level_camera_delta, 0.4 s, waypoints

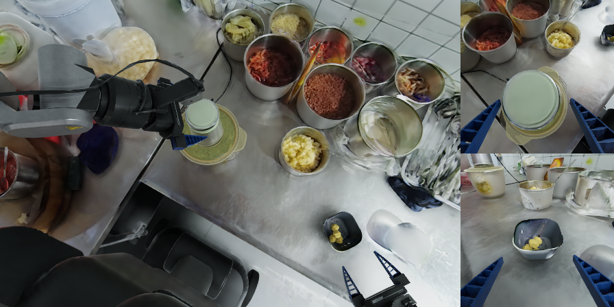R 376 771 -145, -36 36 86, 92 0 39, 100. L -82 562 219, 63 76 18, 28 0 -96, 100. Camera 839, 0 97 23, 100 0 0

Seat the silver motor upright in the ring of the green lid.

R500500500500500500501 L479451498501497499501
